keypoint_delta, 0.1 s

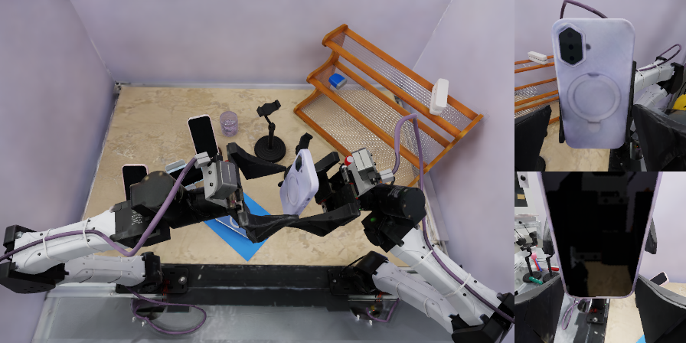R 65 530 225, -91 -40 -13, -15 3 99, 75. L 54 489 224, 96 -22 17, 17 -2 -99, 89. Camera 957, 1 88 48, 100 -1 0

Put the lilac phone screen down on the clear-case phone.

R500500500498500512502500488 L503492501497490504498491495
